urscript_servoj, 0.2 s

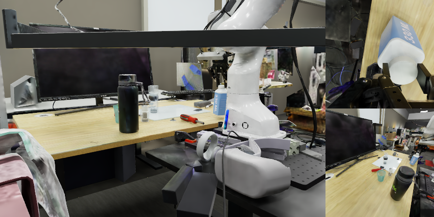R joints 8 -32 -49 -165 -54 140 84, 286 -221 170, 4 -21 -98, 99 16 1, 39. Camera -585 776 286, 80 -58 -18, -59 -81 0
servoj([0.1386, -0.5644, -0.8623, -2.8864, -0.9378, 2.4387, 1.4665])
rq_move(141)

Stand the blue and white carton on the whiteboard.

servoj([0.1220, -0.5961, -0.8429, -2.8866, -0.9075, 2.4071, 1.4282])
rq_move(255)
